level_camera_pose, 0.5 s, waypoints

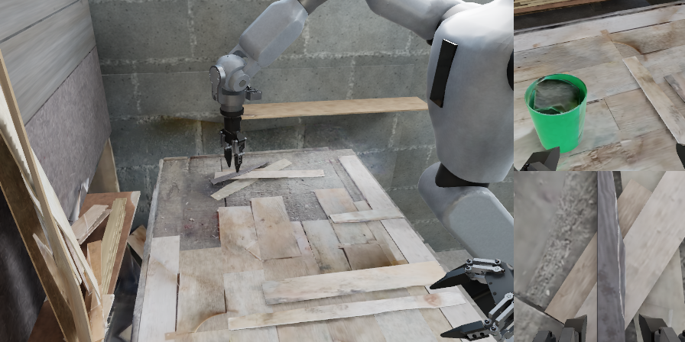R -69 602 1099, 0 100 -1, 62 0 -79, 42. L 278 485 435, -80 58 17, 18 -3 98, 90. Camera 639, 0 49 87, 100 -1 0
R483651525500600499562500421042 L570621359420558517518497598090

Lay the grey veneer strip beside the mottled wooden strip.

R483657525501600500563499422041
